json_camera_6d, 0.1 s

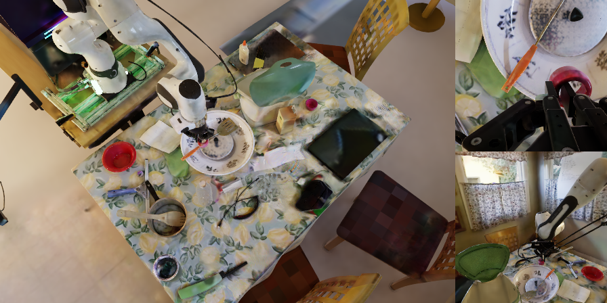R -115 -50 1329, 0 42 91, 98 17 -8, 13. Camera 1369, 0 -44 -90
{"arm": {"position": [-0.115, -0.050, 1.329], "rotation": [0.186, -0.890, 0.416, 0.983, 0.168, -0.081], "gripper": 0.013}}

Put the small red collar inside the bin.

{"arm": {"position": [-0.102, -0.100, 1.329], "rotation": [0.136, -0.900, 0.415, 0.991, 0.126, -0.053], "gripper": 0.000}}
